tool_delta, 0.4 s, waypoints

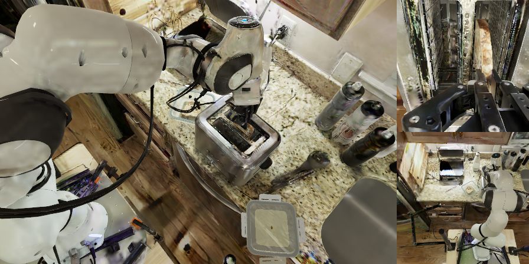R 153 666 392, 16 97 -17, 74 0 67, 12. Camera 872, 0 88 48, 100 0 0

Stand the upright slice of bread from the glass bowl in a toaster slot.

R500500500500500500506
